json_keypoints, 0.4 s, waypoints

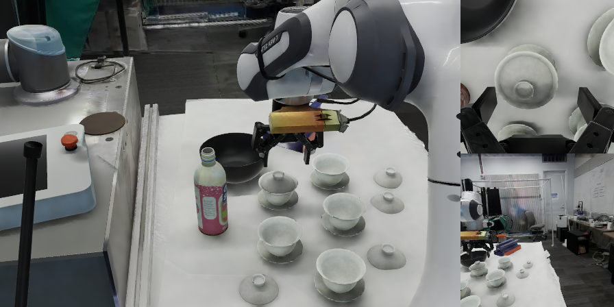R 658 152 102, 1 4 -100, 16 -99 -4, 85. Camera -253 203 732, 83 6 -55, 5 -100 -4
{"arm": {"points": [656.6, 146.9, 221.8, 649.8, 203.6, 104.0, 666.8, 100.3, 99.9]}}

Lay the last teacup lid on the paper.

{"arm": {"points": [647.6, 164.3, 219.3, 639.7, 216.3, 99.3, 655.9, 112.6, 99.2]}}
